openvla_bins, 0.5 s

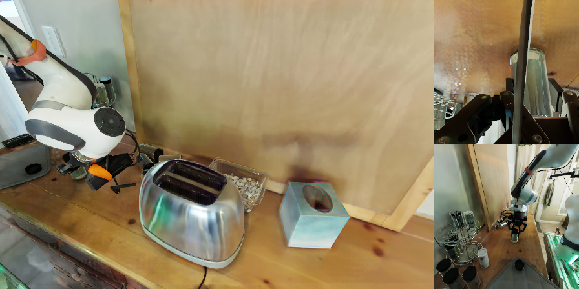R -463 72 692, -67 35 65, -45 50 -73, 42. Camera 526, 5 -82 -57

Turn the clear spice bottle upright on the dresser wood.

128 128 128 128 128 130 6
